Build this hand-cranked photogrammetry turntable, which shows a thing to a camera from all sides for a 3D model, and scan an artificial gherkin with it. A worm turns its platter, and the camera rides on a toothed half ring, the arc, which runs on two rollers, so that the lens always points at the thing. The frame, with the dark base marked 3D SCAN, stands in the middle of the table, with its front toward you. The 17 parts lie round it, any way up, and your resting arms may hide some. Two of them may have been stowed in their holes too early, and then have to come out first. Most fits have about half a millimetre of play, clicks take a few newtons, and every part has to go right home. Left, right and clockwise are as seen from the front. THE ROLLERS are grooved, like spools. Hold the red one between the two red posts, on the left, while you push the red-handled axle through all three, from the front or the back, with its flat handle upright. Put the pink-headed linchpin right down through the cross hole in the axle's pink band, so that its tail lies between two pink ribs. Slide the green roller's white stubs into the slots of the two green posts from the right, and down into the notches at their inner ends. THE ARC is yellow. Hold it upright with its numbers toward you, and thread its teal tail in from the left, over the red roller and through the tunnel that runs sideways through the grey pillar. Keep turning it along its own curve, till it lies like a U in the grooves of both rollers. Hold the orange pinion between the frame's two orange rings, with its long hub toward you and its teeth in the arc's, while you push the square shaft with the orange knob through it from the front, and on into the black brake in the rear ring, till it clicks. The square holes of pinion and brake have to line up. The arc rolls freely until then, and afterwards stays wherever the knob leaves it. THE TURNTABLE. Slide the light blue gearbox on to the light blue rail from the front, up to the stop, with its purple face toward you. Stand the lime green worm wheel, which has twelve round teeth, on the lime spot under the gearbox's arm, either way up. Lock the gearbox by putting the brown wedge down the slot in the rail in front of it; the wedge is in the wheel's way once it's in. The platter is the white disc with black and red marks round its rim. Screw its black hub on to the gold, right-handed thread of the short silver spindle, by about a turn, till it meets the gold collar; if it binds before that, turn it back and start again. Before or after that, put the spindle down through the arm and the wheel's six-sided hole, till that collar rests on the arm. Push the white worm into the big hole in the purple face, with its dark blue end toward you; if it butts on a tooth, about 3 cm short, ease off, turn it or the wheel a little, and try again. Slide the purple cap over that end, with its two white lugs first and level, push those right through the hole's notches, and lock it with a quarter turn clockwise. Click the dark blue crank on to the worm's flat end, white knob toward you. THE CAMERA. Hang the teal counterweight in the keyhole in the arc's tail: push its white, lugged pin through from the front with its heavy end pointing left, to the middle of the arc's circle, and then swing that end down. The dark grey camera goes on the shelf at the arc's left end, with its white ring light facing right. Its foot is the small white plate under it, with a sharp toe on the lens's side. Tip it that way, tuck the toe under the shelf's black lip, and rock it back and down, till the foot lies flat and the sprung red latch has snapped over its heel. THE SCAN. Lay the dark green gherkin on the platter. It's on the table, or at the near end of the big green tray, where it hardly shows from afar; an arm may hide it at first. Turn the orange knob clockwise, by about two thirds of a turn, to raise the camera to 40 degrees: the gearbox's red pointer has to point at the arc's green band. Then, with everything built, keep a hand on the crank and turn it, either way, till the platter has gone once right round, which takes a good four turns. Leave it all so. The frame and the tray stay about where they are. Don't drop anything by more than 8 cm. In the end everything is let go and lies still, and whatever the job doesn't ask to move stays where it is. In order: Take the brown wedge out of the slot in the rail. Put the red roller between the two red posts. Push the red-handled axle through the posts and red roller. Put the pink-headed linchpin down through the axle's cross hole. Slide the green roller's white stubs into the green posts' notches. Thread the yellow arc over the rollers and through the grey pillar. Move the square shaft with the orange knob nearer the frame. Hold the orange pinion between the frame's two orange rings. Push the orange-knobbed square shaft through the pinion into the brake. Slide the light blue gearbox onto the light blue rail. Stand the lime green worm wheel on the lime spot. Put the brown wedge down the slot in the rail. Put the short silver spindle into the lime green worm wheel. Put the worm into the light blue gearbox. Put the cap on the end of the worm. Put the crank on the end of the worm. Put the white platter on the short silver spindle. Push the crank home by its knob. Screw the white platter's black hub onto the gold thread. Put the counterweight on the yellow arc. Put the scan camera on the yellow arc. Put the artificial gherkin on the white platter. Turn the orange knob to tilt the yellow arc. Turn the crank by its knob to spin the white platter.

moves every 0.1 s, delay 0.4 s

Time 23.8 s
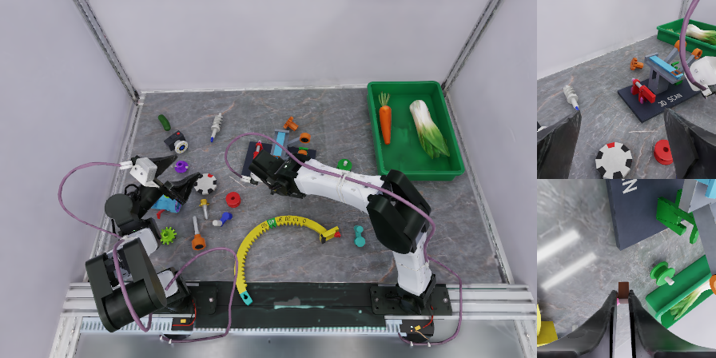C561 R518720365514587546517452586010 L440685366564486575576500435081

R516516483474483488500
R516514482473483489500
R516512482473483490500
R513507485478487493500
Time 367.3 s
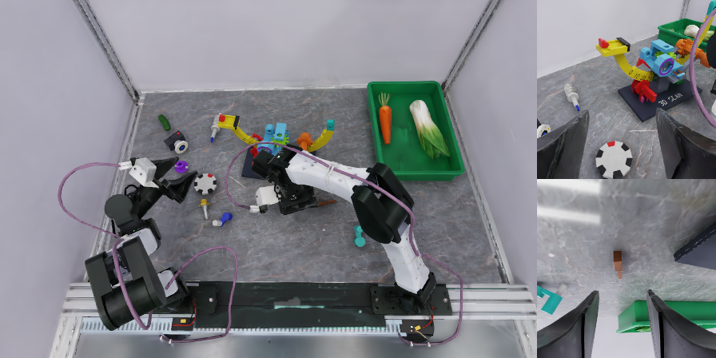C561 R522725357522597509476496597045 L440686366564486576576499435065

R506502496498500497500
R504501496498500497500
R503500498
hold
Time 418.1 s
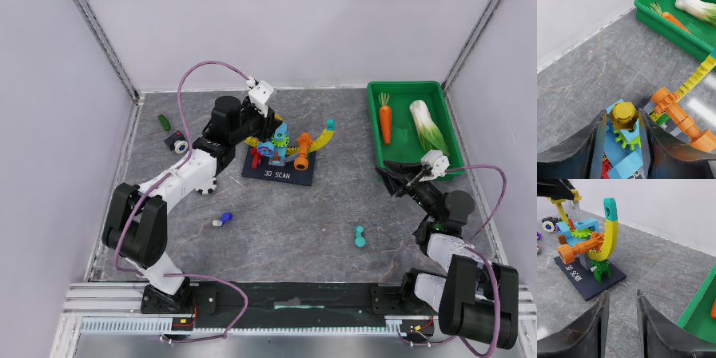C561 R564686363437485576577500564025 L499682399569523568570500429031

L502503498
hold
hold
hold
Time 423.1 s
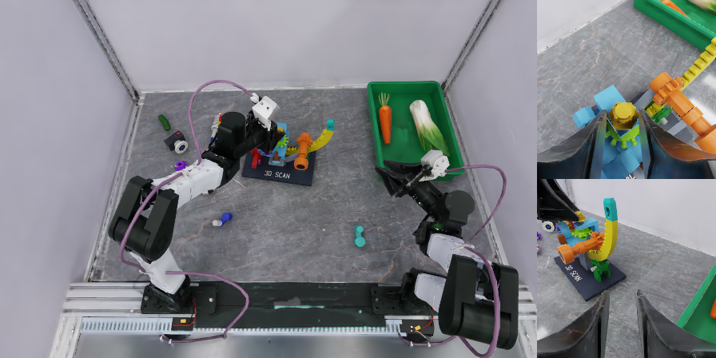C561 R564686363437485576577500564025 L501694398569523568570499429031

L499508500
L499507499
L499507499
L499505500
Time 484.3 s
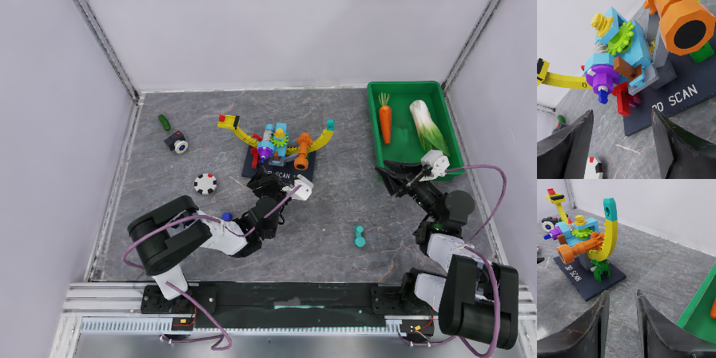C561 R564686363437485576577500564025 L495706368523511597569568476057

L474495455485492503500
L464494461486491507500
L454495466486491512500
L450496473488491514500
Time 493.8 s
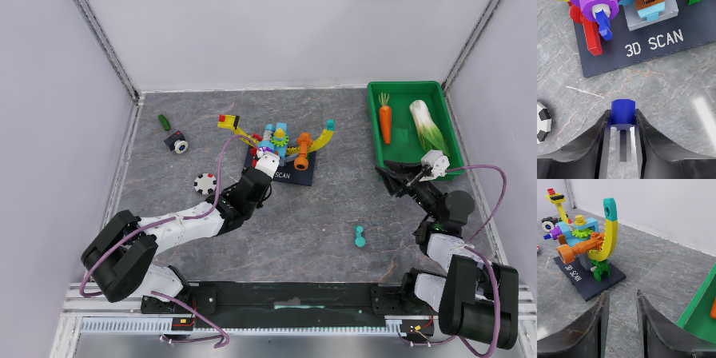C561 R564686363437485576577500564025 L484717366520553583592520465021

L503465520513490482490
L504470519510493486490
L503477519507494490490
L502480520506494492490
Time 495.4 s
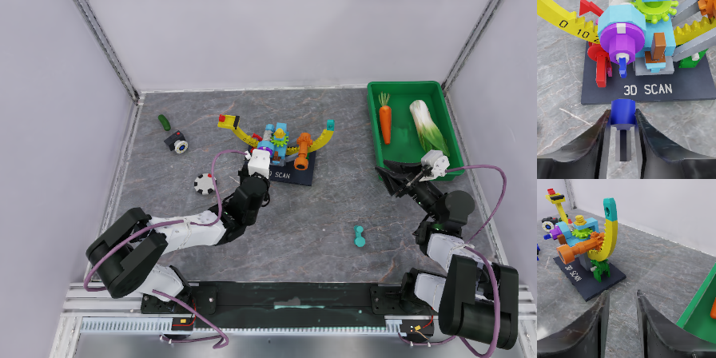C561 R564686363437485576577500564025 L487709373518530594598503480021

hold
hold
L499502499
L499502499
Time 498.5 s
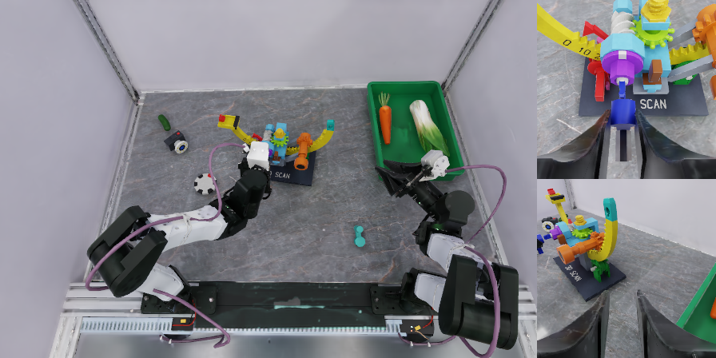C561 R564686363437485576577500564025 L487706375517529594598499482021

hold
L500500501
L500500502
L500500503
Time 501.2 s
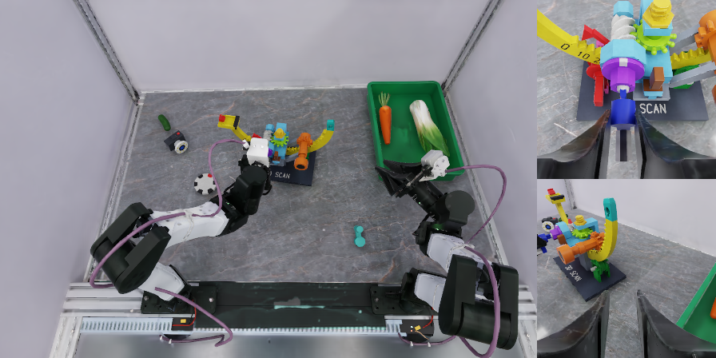C561 R564686363437485576577500564025 L488706378517529594598498483021

L502496506
L501495506502501499490
L501495505
L500494505
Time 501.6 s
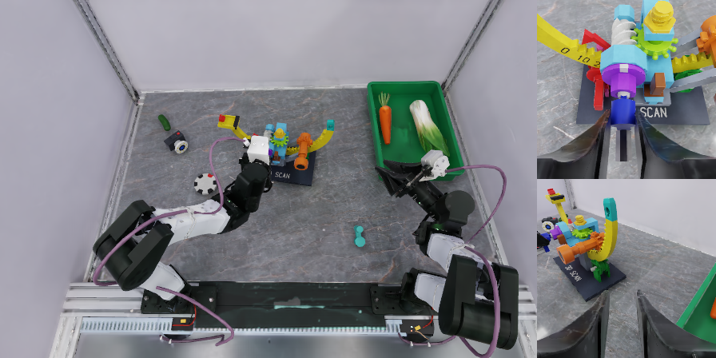C561 R564686363437485576577500564025 L488706379517530594598498483021

L500494504
L500494504
L500494504
L500494504
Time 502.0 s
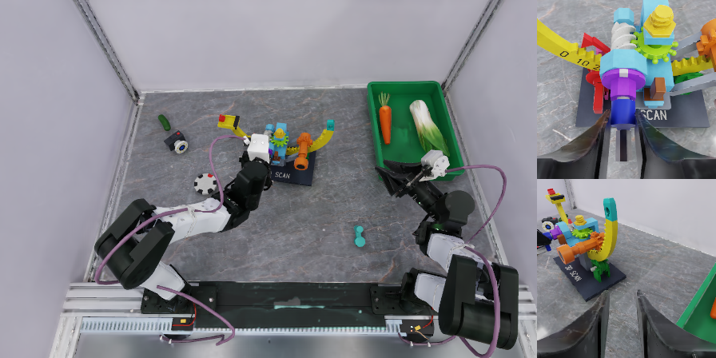C561 R564686363437485576577500564025 L488706380518530594598498482021

L500494504
L501494504
L500494504
L501494504
L500492506503499498490
L500490507503499498490
L500489508503499497490
L500487510504498497490
L500487510504498497490
L500487510504498497490
L500487510504498497490
L500487510504498497490
L500487510504498497490
L500487510504498497490
L500487510504498497490
L500487510504498497490
L500490508503499497490
L500492506502499498490
L500495504
L500497502501500499490
L500499500500500500490
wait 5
L500499500500500500516
L500500500500500500516
L500499500500500500514
hold
hold
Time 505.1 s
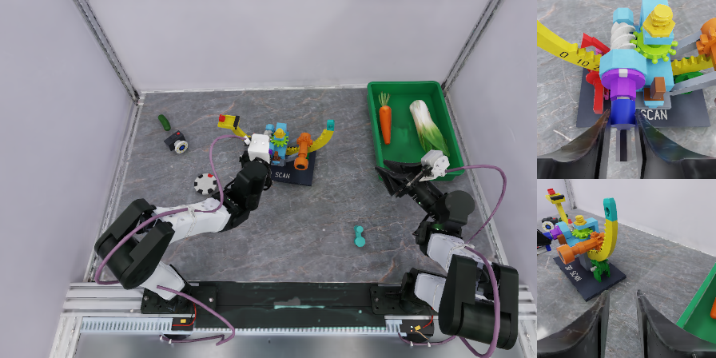C561 R564686363437485576577500564025 L488706380518530594598498482022

hold
hold
hold
hold
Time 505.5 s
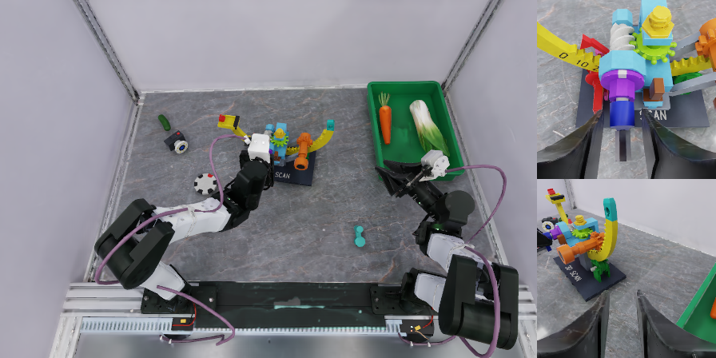C561 R564686363437485576577500564025 L488706380518529594598498482036

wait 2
L498499490
L498496480
L496494471
L492494465
L482501463496497502540
L471508464493494503540
L458518473490491505532
L451525481489489506507
L447531487487489507500
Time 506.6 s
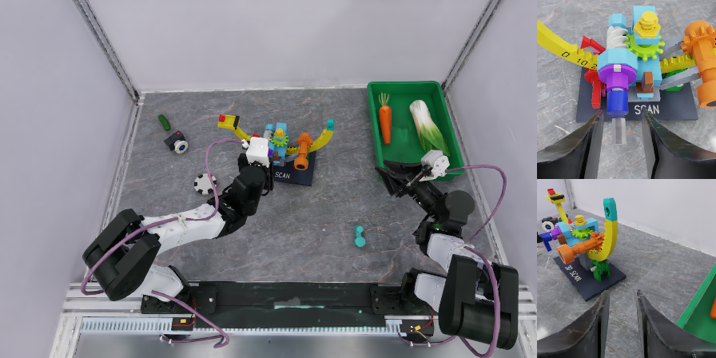C561 R564686363437485576577500564025 L488700373521526594598497480048

L455531490489490507500
L457531491489492505500
L460532491490494504500
L454534492489494504500
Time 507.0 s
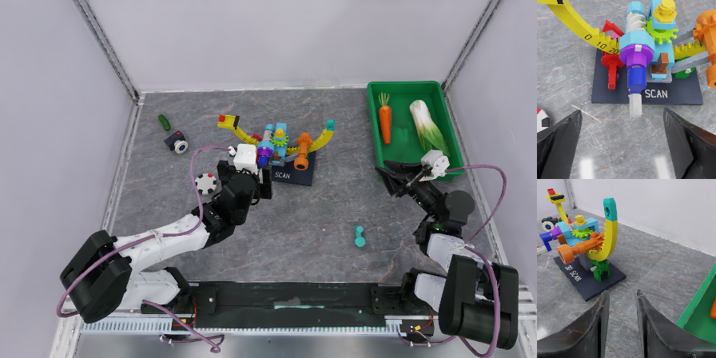C561 R564686363437485576577500564025 L478701368513532594599497487080

L466528492491496503500
L469529492491497502500
L470531492491498502500
L463535492491497503500
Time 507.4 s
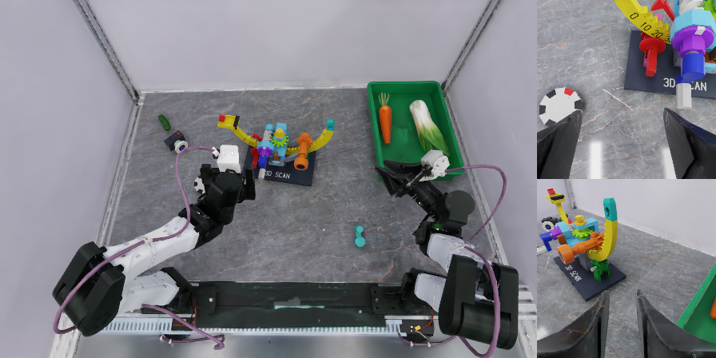C561 R564686363437485576577500564025 L464707369503539592600500497080

L471529492493499503500
L480525494495501502500
L486521497497501500500
L487520498
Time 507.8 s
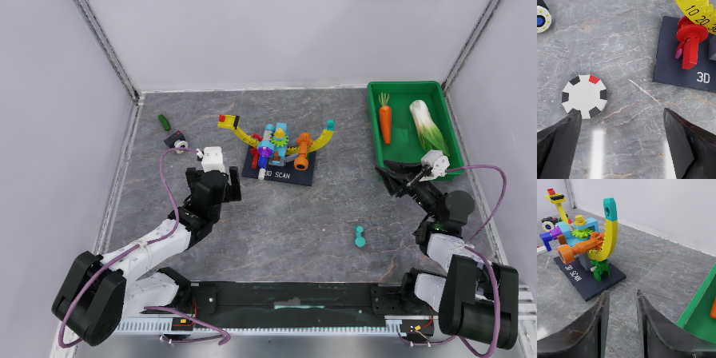C561 R564686363437485576577500564025 L453713368496545589600500504080

L488520499
L491520498499501500500
L493517498
L494514498
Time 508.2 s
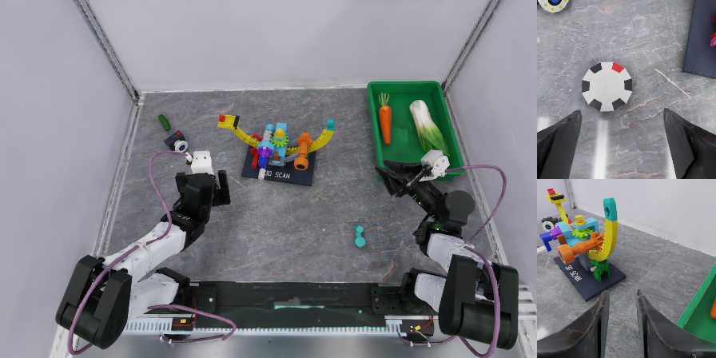C561 R564686363437485576577500564025 L446718368494549587600501506080

L494513498499501501500
L494513498
L494515497498500501500
L495514496
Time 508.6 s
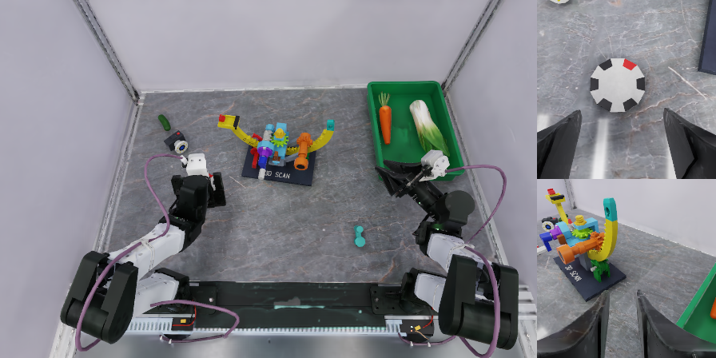C561 R564686363437485576577500564025 L443722368494549587600500507080

L497512495
L498509495
L499508495
L498509494
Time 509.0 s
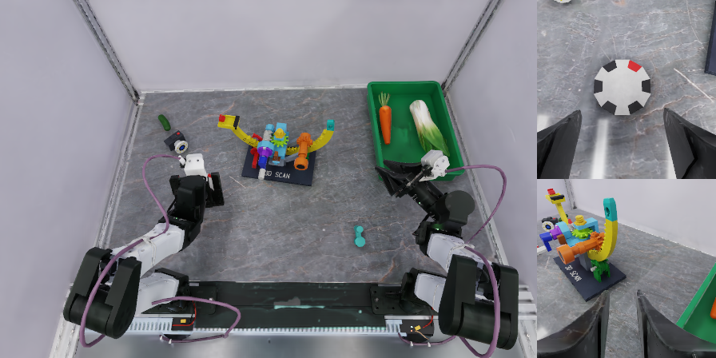C561 R564686363437485576577500564025 L442724369493549587600500508080

L498509494
L498508495
L499505497
hold
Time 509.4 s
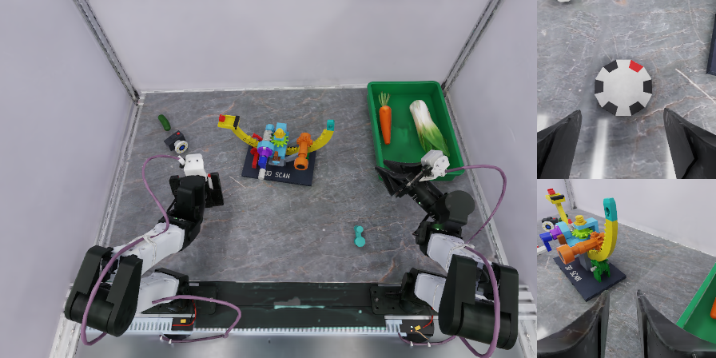C561 R564686363437485576577500564025 L442724369493549587600500508080

hold
hold
hold
L500504507
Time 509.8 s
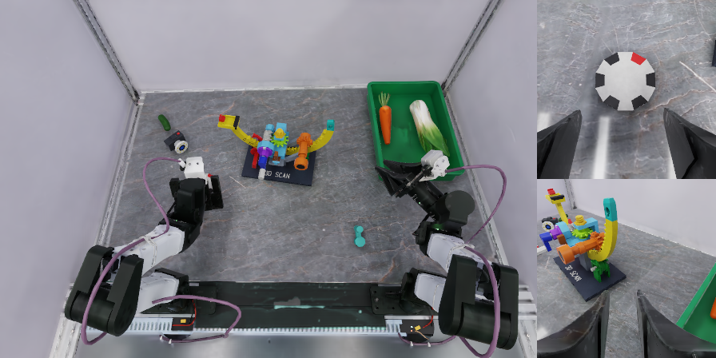C561 R564686363437485576577500564025 L441726368493550586600501507080

L501509513
L501511518
L502506521
L503494521505501498500
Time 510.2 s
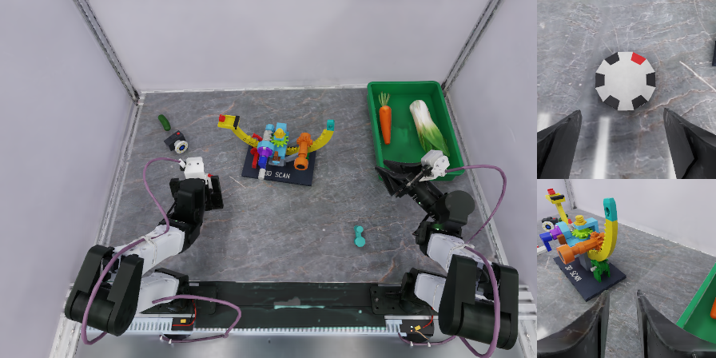C561 R564686363437485576577500564025 L441726368493550586600501507080

L504489523507501497500
L504488521507501498500
L504492519505501498500
L504494518504501499500
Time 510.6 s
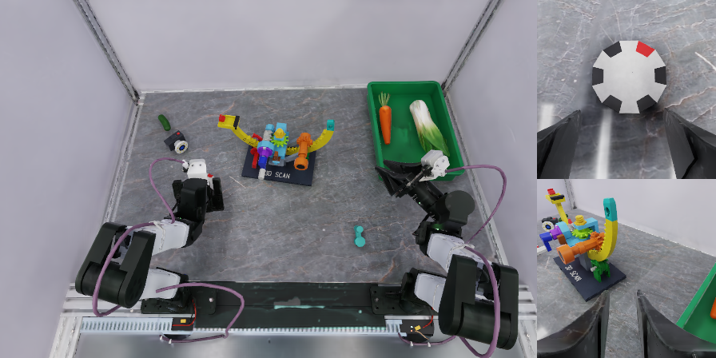C561 R564686363437485576577500564025 L440734370492555583600503508080

L503494518504500499500
L503495517504500499500
L502496514503500499500
L501496511
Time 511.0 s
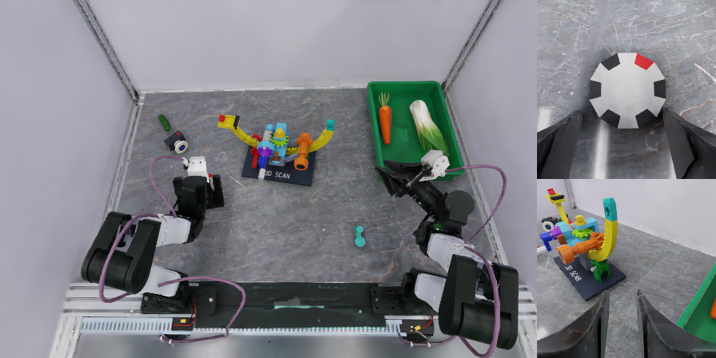C561 R564686363437485576577500564025 L441734373493553584600501507080

L501496508
L501496506
L502496506
L502496506
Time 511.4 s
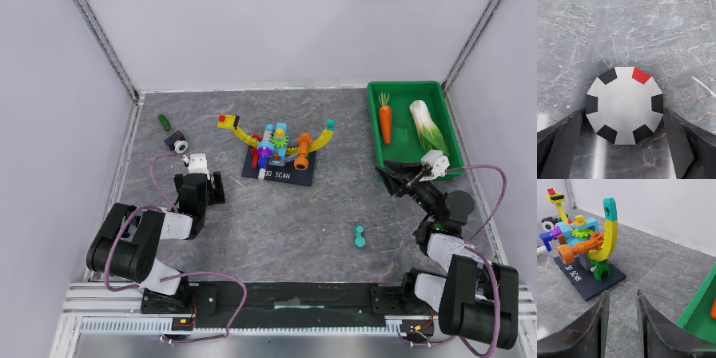C561 R564686363437485576577500564025 L441734376494551586600500507080

L501496505
L501497503
hold
hold
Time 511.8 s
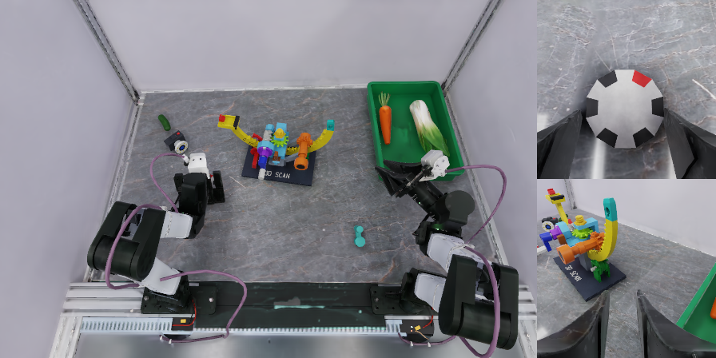C561 R564686363437485576577500564025 L441734377494551586600500507080

hold
hold
L500500500500500500473
L500499500500500500473
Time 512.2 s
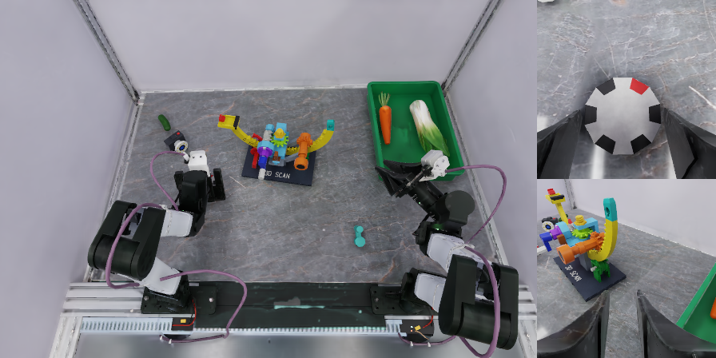C561 R564686363437485576577500564025 L441733378494550586600500507080

L500499500501500500481
L500499500501500500485
L500499500501500500485
L500499500501500500485
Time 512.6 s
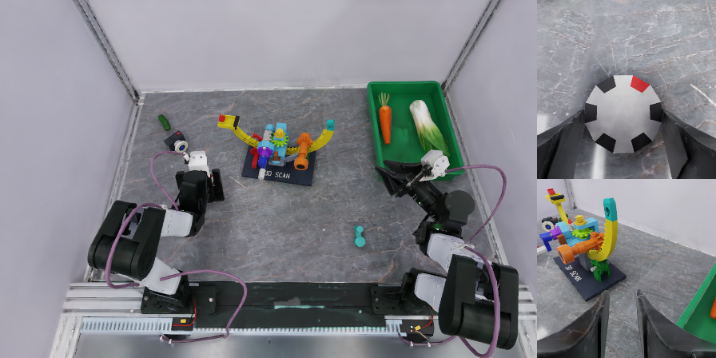C561 R564686363437485576577500564025 L441734377494551586600500507070

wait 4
L500489500
L500479500
L495460500497502500490
L491445501493505500490
L498437502490511500490
L509442496486518502490
L528457489483525504490
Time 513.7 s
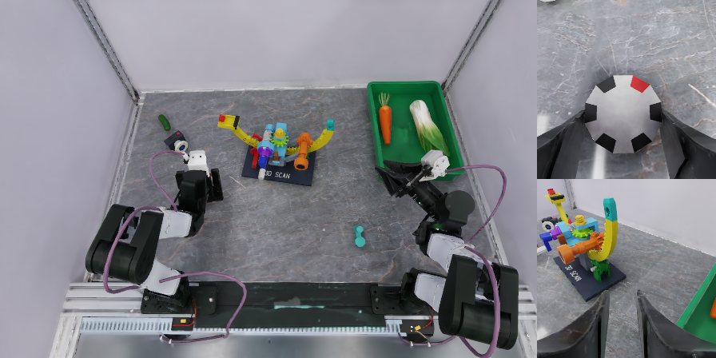C561 R564686363437485576577500564025 L441729377494550586600500507070

L538466486483528505490
L544469486486529505490
L548468488489530504490
L551470491492531504490
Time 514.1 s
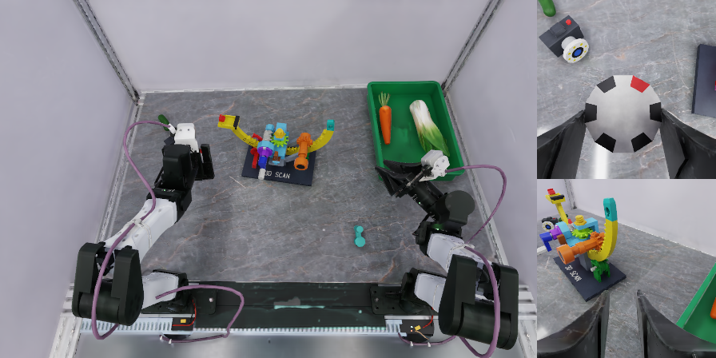C561 R564686363437485576577500564025 L441703384503548587600500496070

L551474494492530504490
L553478495493530504490
L554479495495530503490
L553482495496529502490
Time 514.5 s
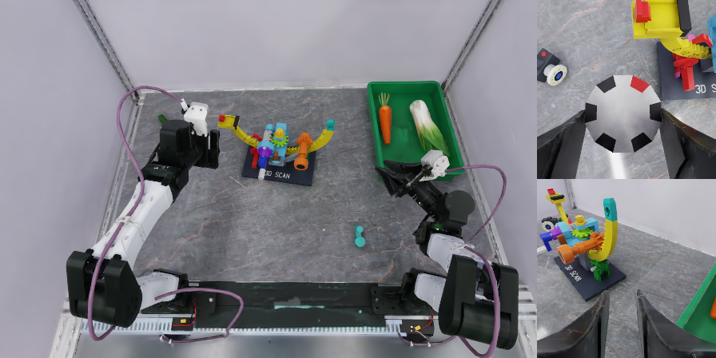C561 R564686363437485576577500564025 L453688384523553582596503471070

L551485495497528502490
L540491495497522502490
L541493496498522501490
L543494497498523501490
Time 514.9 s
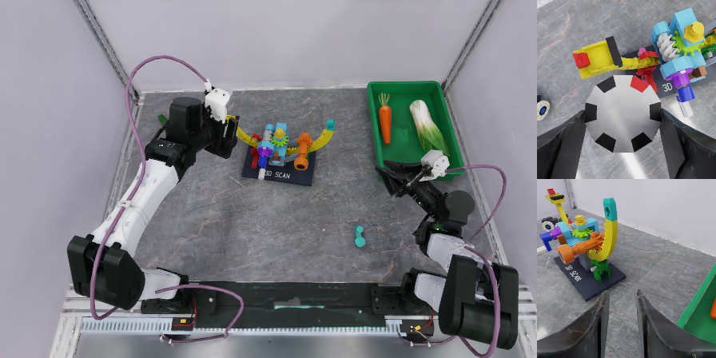C561 R564686363437485576577500564025 L468679386542555572584506446070

L538495498498520500490
L541498500498522499490
L543502501498524499490
L537502500498520499490
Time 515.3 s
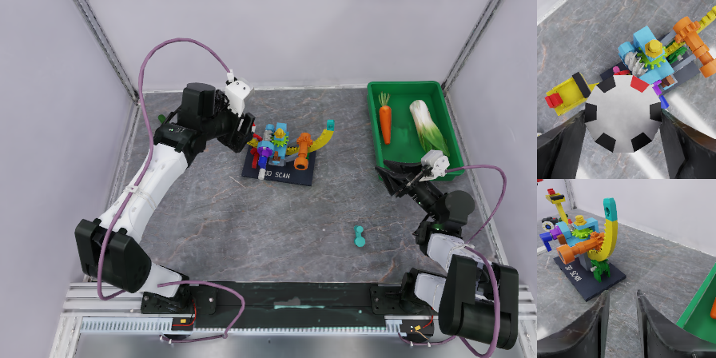C561 R564686363437485576577500564025 L479675387555555563572507431070

L538509504497522498490
L536515506496522497490
L531513507497520496490
L525519507496518496490
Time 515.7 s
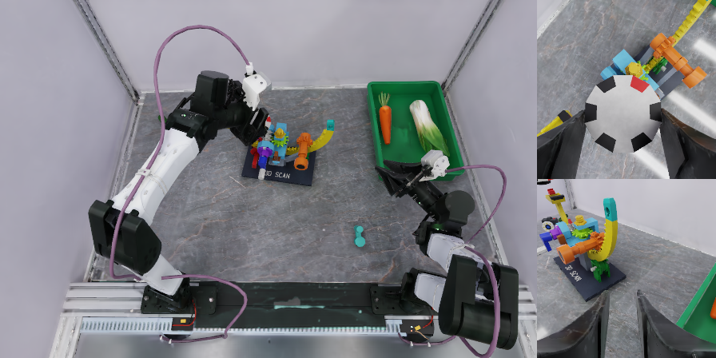C561 R564686363437485576577500564025 L490674391566554552558508419070

L517519504495515495490
L515514506497514494490
L511511507497511495490
L507508505498508496490
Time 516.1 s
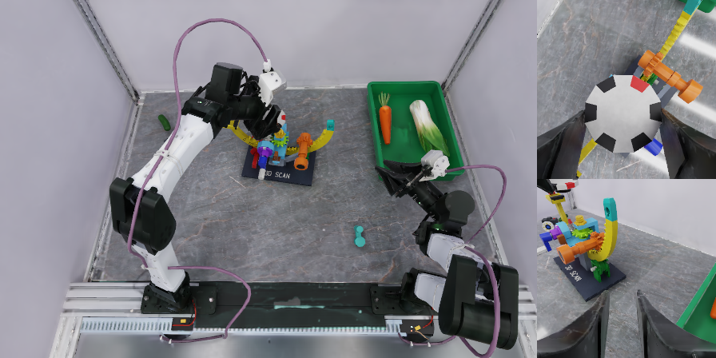C561 R564686363437485576577500564025 L498680395574555540544505411070

L506504501499506496490
L505503498500505496490
L504504498500504497490
L503509497499503497490
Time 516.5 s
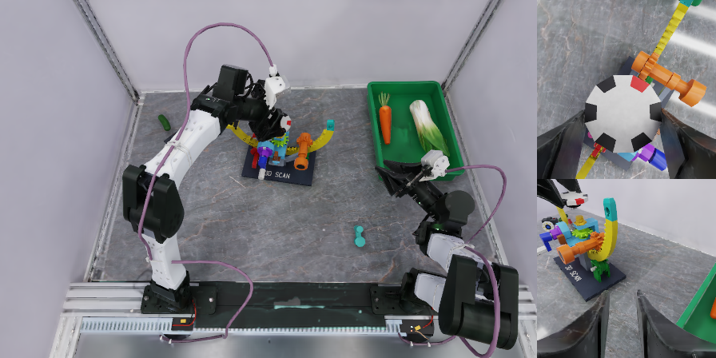C561 R564686363437485576577500564025 L501686397578554531536501407070

L502512496498502498490
L502513496497502498490
L502511496498502498490
L502507497498502498490
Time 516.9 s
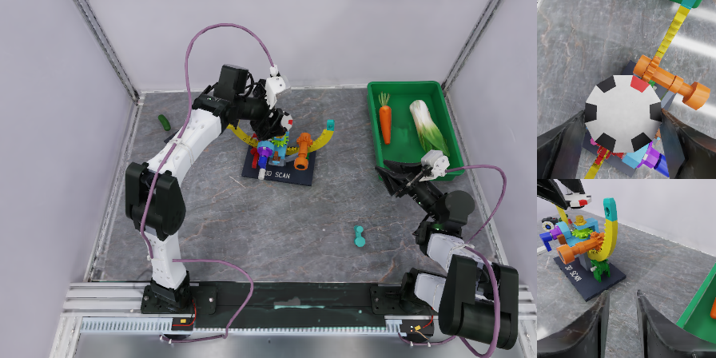C561 R564686363437485576577500564025 L502686398580552531534502406070

L502506496498502498490
L502503496498502498490
L502503496498502498490
L501503495497502498490
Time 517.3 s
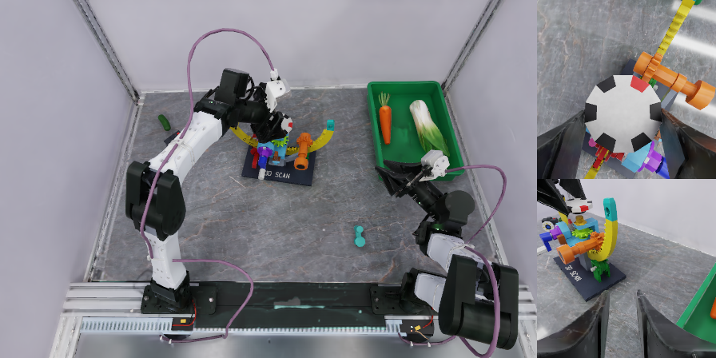C561 R564686363437485576577500564025 L502690398580552530534502406070

L501504495497502498490
L501503495497502499490
L501502496497501499490
L500501498
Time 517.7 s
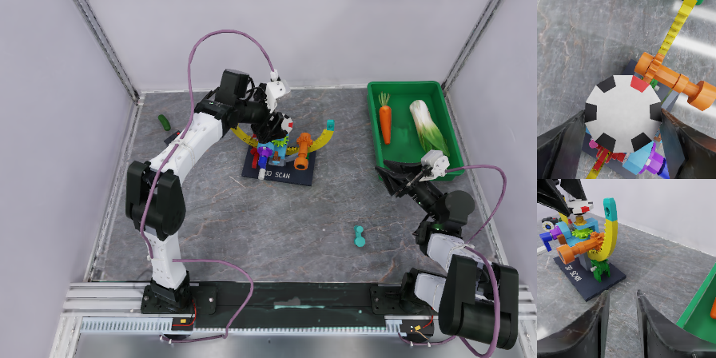C561 R564686363437485576577500564025 L502689398580552531534503406070

hold
hold
hold
hold
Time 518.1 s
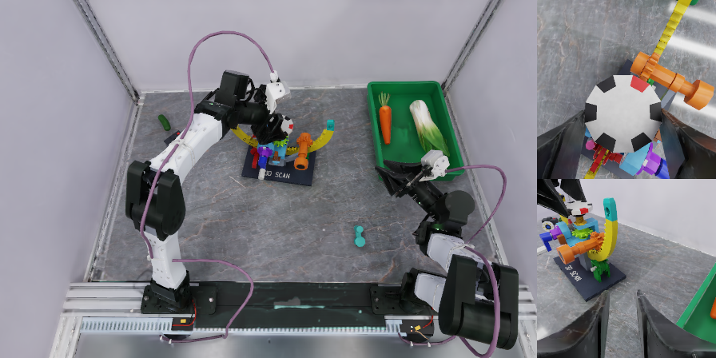C561 R564686363437485576577500564025 L502690397581551529533501405070

hold
hold
hold
hold
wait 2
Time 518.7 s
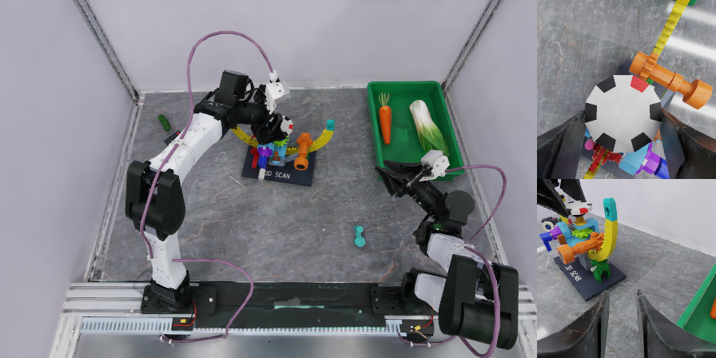C561 R564686363437485576577500564025 L502690397581551528532500405070

hold
L501498501
L501498501
L500498501
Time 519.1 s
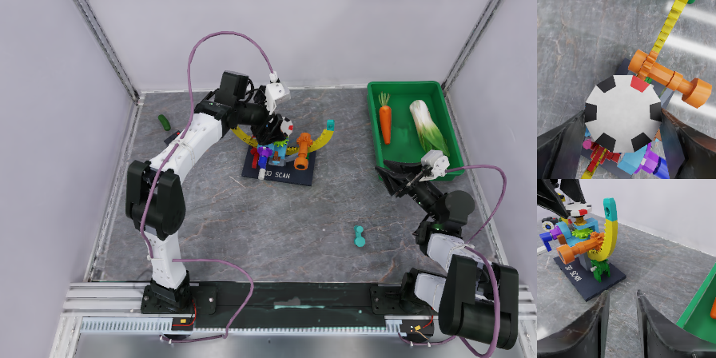C561 R564686363437485576577500564025 L502691397581552527533499405070

L499498502
L498498502
L497499503501500499490
L497500502
L498500502
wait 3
